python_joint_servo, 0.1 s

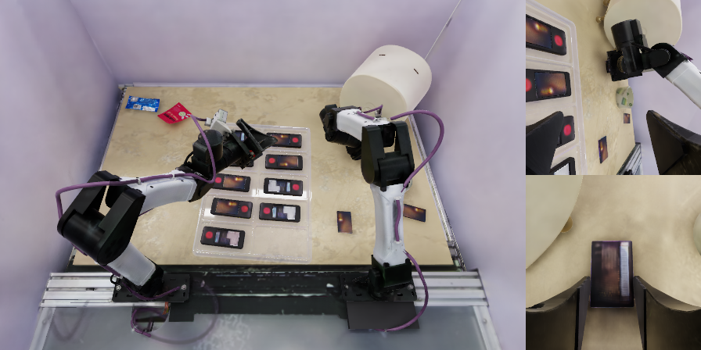R joints 10 138 100 -57 62 96, 451 -357 19, 11 -87 -47, -99 -13 0, 43. L joints -32 94 44 37 11 -64, 363 3 170, 71 -67 -24, -11 -44 89, 86. Camera -111 11 859, 48 -1 -88, 0 -100 1
right.servo_j([0.183, 2.402, 1.753, -1.003, 1.081, 1.668])
right.gripper.move(0.043)
left.servo_j([-0.561, 1.639, 0.766, 0.642, 0.186, -1.114])
left.gripper.move(0.086)

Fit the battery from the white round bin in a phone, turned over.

right.servo_j([0.203, 2.296, 1.784, -1.151, 1.010, 1.678])
right.gripper.move(0.030)
left.servo_j([-0.575, 1.655, 0.787, 0.678, 0.209, -1.126])
left.gripper.move(0.087)
